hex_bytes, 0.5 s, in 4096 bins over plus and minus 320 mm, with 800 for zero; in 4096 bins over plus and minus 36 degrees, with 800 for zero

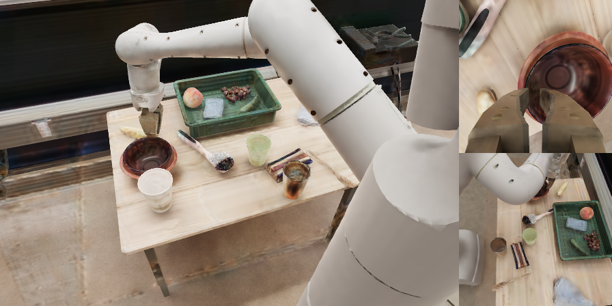R -228 647 702, -2 99 -15, -11 -15 -98, 37. Camera 754, 0 72 69, 100 0 0

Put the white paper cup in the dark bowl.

82B9DB79680B92309AC71
